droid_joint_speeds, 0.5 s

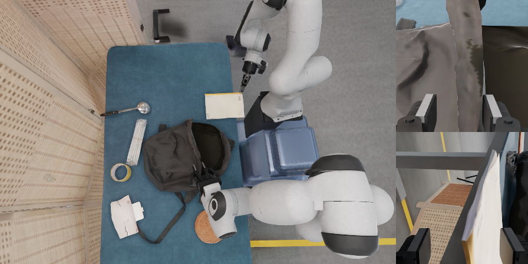R joints -73 36 -2 -147 40 109 42, 161 -350 8, 37 88 -29, 12 27 96, 48. L joints -41 7 36 -153 -99 124 117, 421 69 127, 26 -81 -53, -96 -23 -13, 32. Camera 430 183 1195, -1 -25 -97, -100 6 0

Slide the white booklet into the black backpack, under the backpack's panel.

[0.01, 0.05, 0.05, -0.02, 0.05, 0.01, -0.01, 0.44, 0.01, 0.03, 0.00, 0.05, 0.14, -0.04, -0.22, 1.00]
